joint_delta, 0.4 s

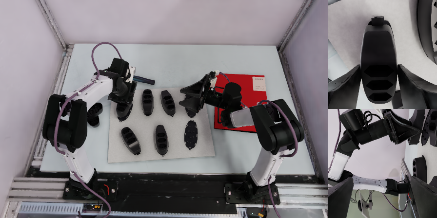R joints 18 106 40 65 -51 89, 334 -43 172, 37 93 -1, 0 -1 -100, 87. L joints -15 105 73 -37 0 -1, 371 208 63, 36 -10 -93, -24 -97 1, 53. Camera -160 21 945, 49 1 -87, 2 -100 0

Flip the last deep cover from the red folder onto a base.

R500500500500500500499 L502504480532510505459
